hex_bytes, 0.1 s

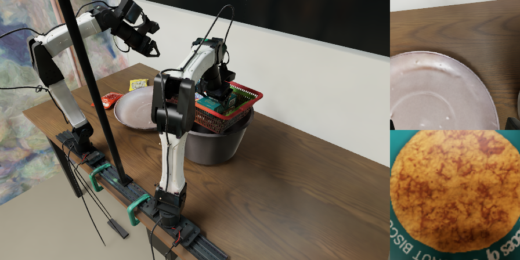R 88 502 780, 22 93 30, 77 2 -63, 71. L -169 397 982, 52 69 50, 69 0 -72, 59. Camera 759, 1 64 77, 100 -1 0

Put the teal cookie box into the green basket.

8047FA800800800800399800800800800800800535
